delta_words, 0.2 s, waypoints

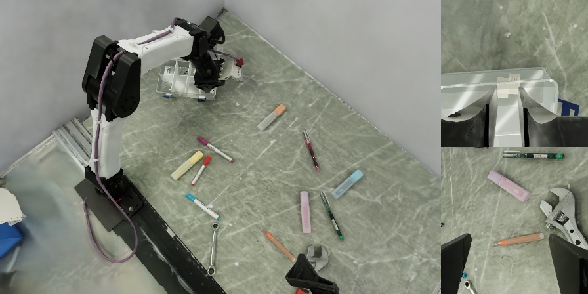R 211 606 -108, 50 48 72, 51 50 -70, 89. L -39 729 455, 36 93 -6, -16 0 -99, 22. Camera 748, 0 95 31, 100 0 0

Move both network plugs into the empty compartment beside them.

R right 0 L right 1 up 14 tipaway 0 close 12
